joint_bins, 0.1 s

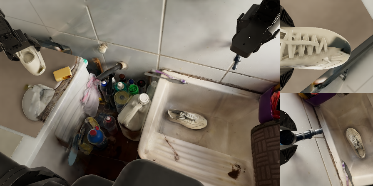R joints 47 -166 -49 -44 -30 -49 86, 580 -156 310, 26 -14 -96, 38 93 -3, 28. L joints 74 99 90 -63 156 55 80, 433 661 129, 20 28 -94, 81 -59 -1, 75. Camera 106 32 751, 43 15 -89, 32 -95 0

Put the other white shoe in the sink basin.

128 128 128 128 128 128 128 0 128 128 128 129 128 128 128 94
